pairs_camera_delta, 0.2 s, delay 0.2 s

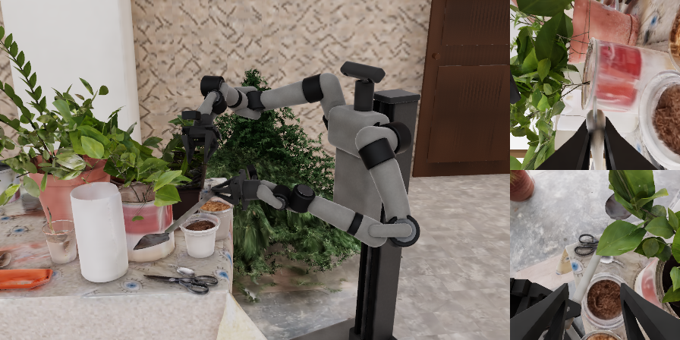R -161 -30 1448, -9 90 -43, -96 2 26, 47. L -114 60 1487, -96 4 29, 18 85 49, 11. Base. Camera 764, 0 -94 -34

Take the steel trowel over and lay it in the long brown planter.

R: position x=+7 y=+12 z=-27 rotation rx=-0.1 ry=-0.1 rz=-0.5 grip=+1 | L: position x=-1 y=-6 z=+14 rotation rx=-10.4 ry=-10.5 rz=+2.0 grip=-11 | base forward=+0 left=+0 turn_left=+0.0
